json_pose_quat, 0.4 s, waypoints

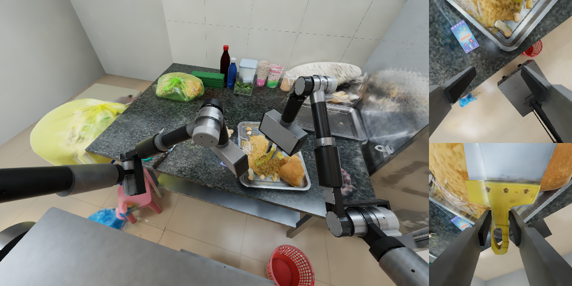R 603 -75 116, -2 4 -100, -64 -77 -2, 23. L 478 61 141, 18 -17 -97, -60 -80 3, 61. Base. Head 16 50. Camera 141 20 658, 63 19 -75, 28 -96 0
{"right": {"position": [0.603, -0.075, 0.116], "rotation": [0.016, -0.941, 0.337, 0.017], "gripper": 0.023}, "left": {"position": [0.478, 0.061, 0.141], "rotation": [0.052, 0.941, -0.315, 0.111], "gripper": 0.061}, "base": [0.000, 0.000, 0.000], "head": [0.278, 0.870]}

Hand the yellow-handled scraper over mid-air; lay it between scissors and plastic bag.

{"right": {"position": [0.559, -0.035, 0.114], "rotation": [0.013, -0.930, 0.366, 0.023], "gripper": 0.000}, "left": {"rotation": [0.052, 0.941, -0.315, 0.112], "gripper": 0.060}}
